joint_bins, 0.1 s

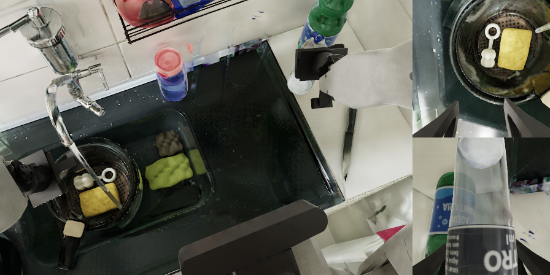R joints 19 -169 11 134 4 -19 8, 504 -349 284, 66 -20 -72, 28 96 -1, 62. L joints -20 157 -8 -127 73 2 18, 455 307 231, 24 -13 -96, -97 -7 -23, 49. Camera 135 63 1125, 30 -12 -95, -36 -93 0

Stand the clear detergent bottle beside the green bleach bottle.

126 129 135 130 130 126 127 62 128 128 128 128 128 128 128 141
